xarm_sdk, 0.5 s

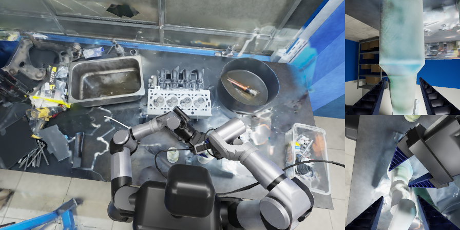R 280 -162 279, 0 0 -100, 94 33 0, 59. L 280 -158 195, -41 -76 -50, 88 -47 -1, 61. Camera 62 36 1165, 39 3 -92, 10 -99 1
right.set_servo_cartesian([280.0, -162.0, 278.9, 180.0, 0.3, 109.3])
right.set_gripper_position(487)
left.set_servo_cartesian([279.8, -158.2, 194.6, -179.4, 59.9, 62.6])
left.set_gripper_position(500)

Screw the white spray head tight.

right.set_servo_cartesian([278.9, -161.1, 268.4, 180.3, 0.1, 109.5])
right.set_gripper_position(478)
left.set_servo_cartesian([280.0, -158.2, 194.6, -179.4, 59.9, 62.6])
left.set_gripper_position(165)
